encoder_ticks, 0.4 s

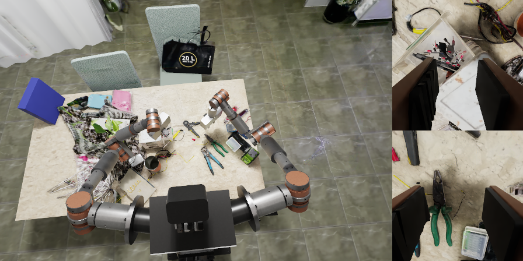R joints -43 84 64 -80 28 119 2, 474 -153 155, 0 0 -100, 63 -78 0, 40. L joints -138 -88 144 -102 -47 121 46, 421 147 226, 0 -1 -100, -76 65 0, 27. Camera 19 -28 1348, 33 -2 -94, -9 -100 -1
1562,3004,2773,1141,2369,3398,2076,40,480,1041,3685,893,1515,3428,2569,27

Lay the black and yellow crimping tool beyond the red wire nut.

1521,2896,2818,1023,2437,3452,2056,40,475,1038,3684,897,1516,3427,2568,27
